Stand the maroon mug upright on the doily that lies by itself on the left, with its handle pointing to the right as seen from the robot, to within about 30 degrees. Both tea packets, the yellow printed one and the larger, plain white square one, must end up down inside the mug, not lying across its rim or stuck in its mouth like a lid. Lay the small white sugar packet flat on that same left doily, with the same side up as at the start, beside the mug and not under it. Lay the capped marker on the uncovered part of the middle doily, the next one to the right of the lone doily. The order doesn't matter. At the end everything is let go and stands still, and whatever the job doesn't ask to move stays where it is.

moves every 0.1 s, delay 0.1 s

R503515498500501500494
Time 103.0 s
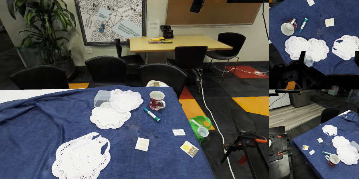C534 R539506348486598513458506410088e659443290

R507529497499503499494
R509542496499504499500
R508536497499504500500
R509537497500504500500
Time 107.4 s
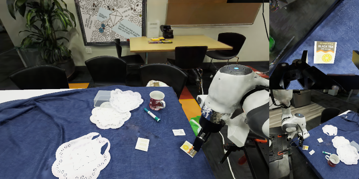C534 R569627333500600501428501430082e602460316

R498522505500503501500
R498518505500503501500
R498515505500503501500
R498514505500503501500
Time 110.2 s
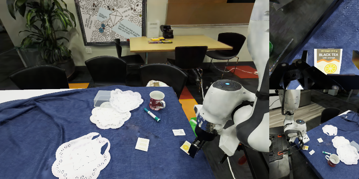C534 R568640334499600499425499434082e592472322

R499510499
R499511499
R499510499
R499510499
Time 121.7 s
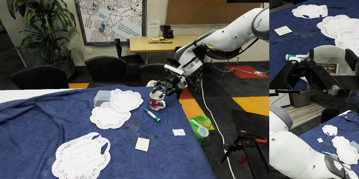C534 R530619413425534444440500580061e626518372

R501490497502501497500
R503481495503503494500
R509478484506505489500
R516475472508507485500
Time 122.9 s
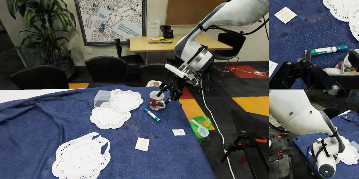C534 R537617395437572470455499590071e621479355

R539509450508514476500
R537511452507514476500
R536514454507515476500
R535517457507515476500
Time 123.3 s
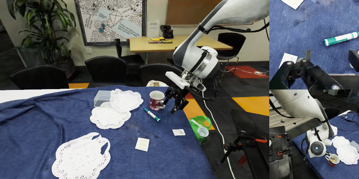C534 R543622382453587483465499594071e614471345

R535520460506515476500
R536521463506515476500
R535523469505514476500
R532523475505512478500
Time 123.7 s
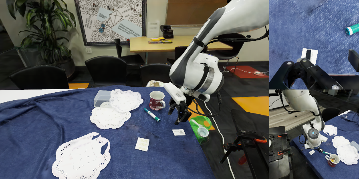C534 R549629369473596493477500597071e603471336

R528520483504510482500
R524520490503509485500
R523519496502509487500
R522518500501508488500
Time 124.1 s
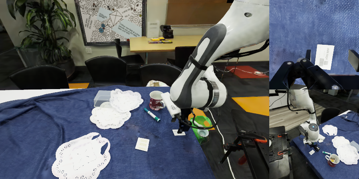C534 R552635362489599499484499599071e591473323

R519516500500507490500
R515511500499506492500
R512510501499505495500
R511509501498504496500
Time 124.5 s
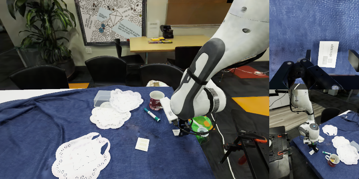C534 R554639362497600502488498599071e586477317

R511510502498504497500
R512510503498503498500
R512510502498503498500
R511507502498503498500
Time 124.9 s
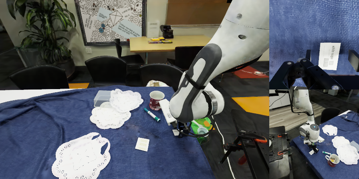C534 R555642362499600502488498599071e584479317

R510505502498503499500
R510502502498503499500
R510501501498503499500
R510500501498503499500
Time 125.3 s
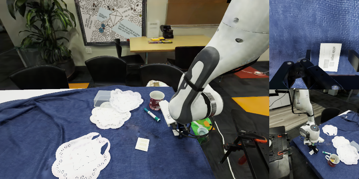C534 R555643362499600502488498599071e583481317

R510500501498503499500
R510500501498503499500
R509500500498503499500
R507499499498502500500
R504499498
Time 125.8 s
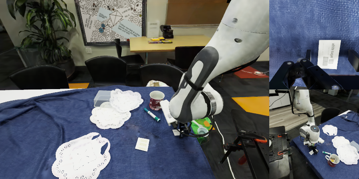C534 R557644363500600501490499599071e583481318

R501498497
R499498497
R498497497
R498497497
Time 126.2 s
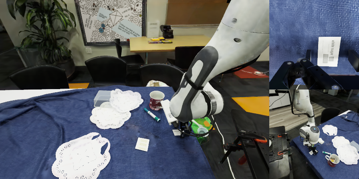C534 R558644363501600500492500600071e584481318

R498497497
R498497498
R499497499
R500498500
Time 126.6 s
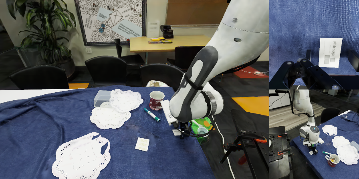C534 R557644362500600500491500600071e584481318

hold
hold
hold
hold
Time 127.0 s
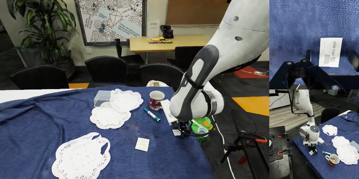C534 R557644362500600500491500600071e584480318

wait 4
R499500501500500500460
R499500500500500500460
R499500500500500500460
R499500500500500500460
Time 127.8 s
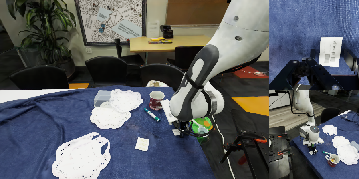C534 R558644362500600500491500600053e584480318

R499500501500500500461
R499500500500500500470
R500501500500500499473
R500501500500500499473
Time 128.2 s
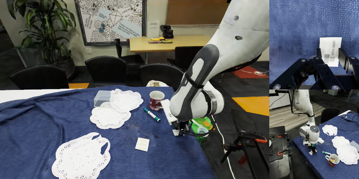C534 R557643362500600500491500600037e584480318

R500501500500500499473
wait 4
R497491500
R495481499501499500490
R484475495501497500490
R475472489501495501490
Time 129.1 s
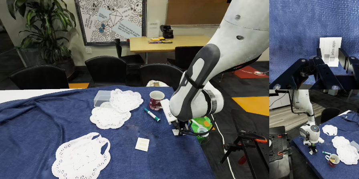C534 R556642362500600500490500600037e584479316

R467476484500494501490
R462482481500494501490
R466488484501495501490
R464493485501495500490
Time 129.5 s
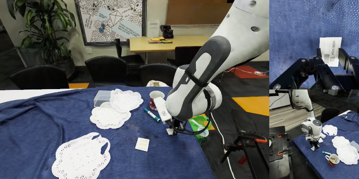C534 R546635358499600500484500599037e584476309

R463496486501495500490
R459498486501494500490
R468501492501496500490
R467505493502496500490
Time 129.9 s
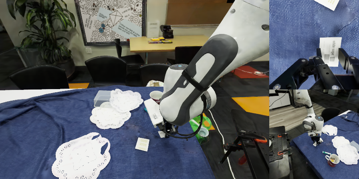C534 R535632351497600500479499598037e583476304

R465507493502495499490
R459507491502494499490
R466508494502495499490
R464508493502495500490
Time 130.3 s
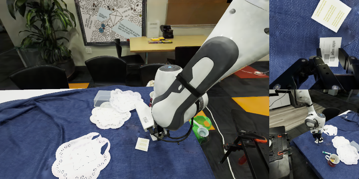C534 R524632347497600500474499596037e581478300

R463508492502495500490
R458508491502494500490
R465507494502496500490
R463508493502496500490
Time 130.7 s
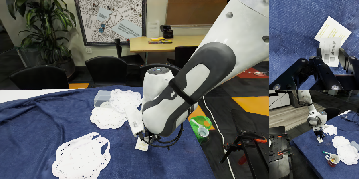C534 R514631343496600500468498595037e579481297

R461508492502495500490
R456508490502494500490
R464508493502495499490
R462509492502495499490
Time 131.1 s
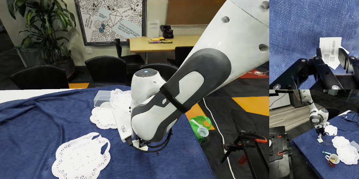C534 R503631338495600500463498593037e577485295

R460509492502495500490
R455509490502495500490
R463509494502496500490
R461510493502495500490
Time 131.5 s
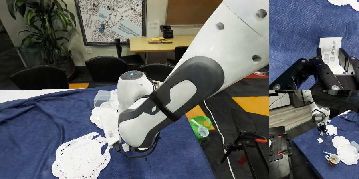C534 R492630334494600500459497591037e574489293

R459510492502495500490
R454510490502494500490
R462510493502496500490
R460511492502496501490
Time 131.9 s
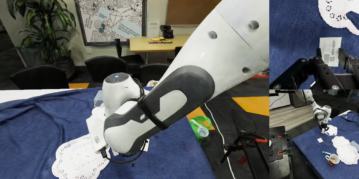C534 R481630330494600500454497589037e572495292

R458512491502495501490
R453511489502494501490
R462511493502496500490
R462514493502496501490
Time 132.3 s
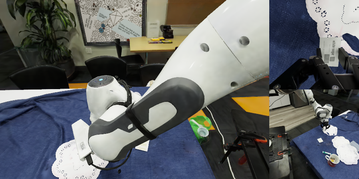C534 R471630325493600500449496586037e570502291

R464516495501496501490
R465517496501496501490
R469520498501497501490
R473522501
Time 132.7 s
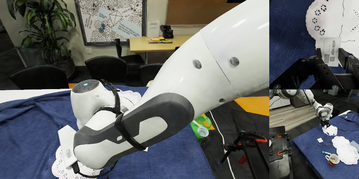C534 R462631321493600501445495583037e568510292

R478523503501498501490
R481521504
R486520505
R489519506
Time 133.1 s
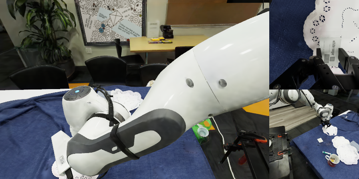C534 R457634320493600501443495582037e567518293

R492518506
R494518507
R495518506
R496515506
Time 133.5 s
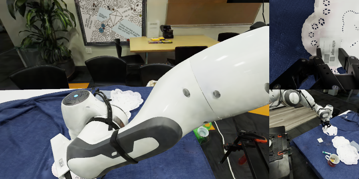C534 R456638320492600502442494582037e567523294

R496512506
R496509506
R496507506
R497507506
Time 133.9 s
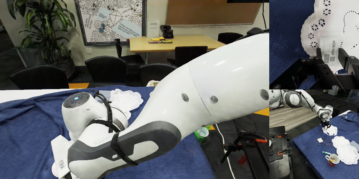C534 R456639320492600502442494581037e567525294

R498507506
R498507505
R498506503
R498504499
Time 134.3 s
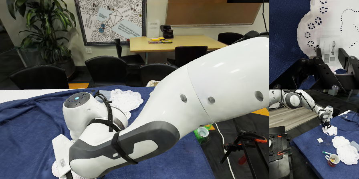C534 R455640322492600502443493582037e567527295

R498501497
R499499497
R500498498
R501498499
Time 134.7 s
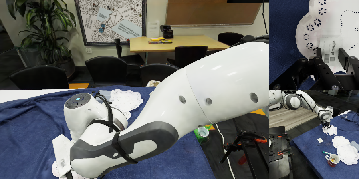C534 R455641321491600502443494582037e567528296

R502499500
R502499500
R502499500
R502499500
R502499500
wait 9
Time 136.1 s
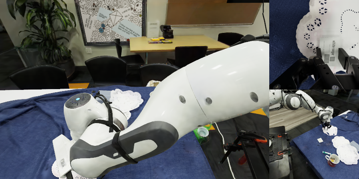C534 R455641321492600502443494582037e567528296

hold
R500500499500499500514
R500501499500499500512
R500501500500499500512
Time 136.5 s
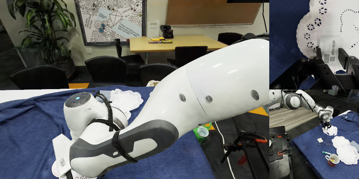C534 R455641321492600501444494582040e567527296

R500501500500499500505
hold
hold
hold
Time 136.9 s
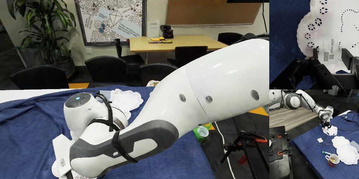C534 R455641321492600501443494582049e567527296

hold
hold
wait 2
R501491501500498500500
R503481501500496500500
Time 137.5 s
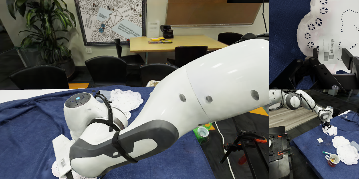C534 R455641321492600501443494582049e567527296

R515476505500491499500
R527473508500488499500
R540478511500486498535
R549484512500485499535
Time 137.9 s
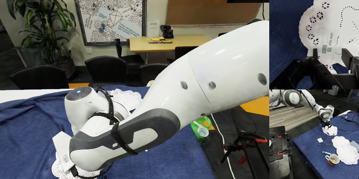C534 R458636323493600501435495576050e567520296

R544489509500487499532
R547493509500487499523
R547495510500486499514
R545496512500486500506
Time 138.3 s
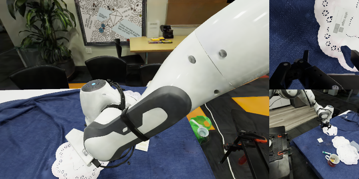C534 R470634326496600499425497566081e569506295

R546496515501486500500
R547496517501485500500
R547496517501485501500
R547497518500485501500
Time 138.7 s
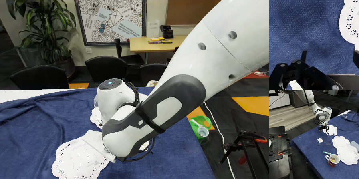C534 R483635329499600499415499553084e571498296

R548497518500485501500
R539497516500488501500
R535499516501488501500
R530501515501489501500
